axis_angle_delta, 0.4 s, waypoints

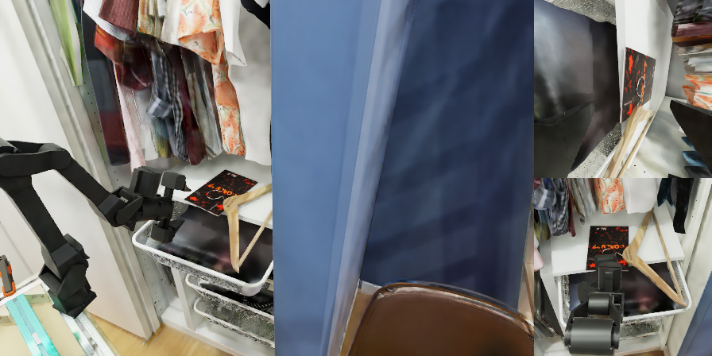R 342 -55 54, 84 -5 -54, 54 -3 84, 86. Camera -246 -594 674, 74 35 -57, 41 -91 -2

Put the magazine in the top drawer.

position: 0.8 -0.3 0.6; rotation: -0.11 -0.99 0.01 1.5; gripper: 8.6
